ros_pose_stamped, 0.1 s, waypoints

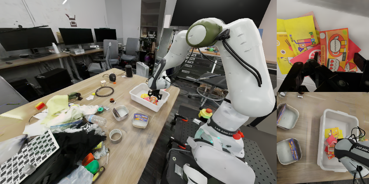R 470 -222 23, 5 0 -100, -100 -6 -5, 75. Camera 276 507 657, 37 -72 -59, -87 -48 3
pose: {position: {x: 0.4705, y: -0.2219, z: 0.0230}, orientation: {x: -0.728, y: 0.685, z: -0.017, w: 0.019}}
gripper: {position: 0.0755}

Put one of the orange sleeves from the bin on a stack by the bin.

pose: {position: {x: 0.4746, y: -0.2225, z: 0.0180}, orientation: {x: -0.729, y: 0.684, z: -0.017, w: 0.020}}
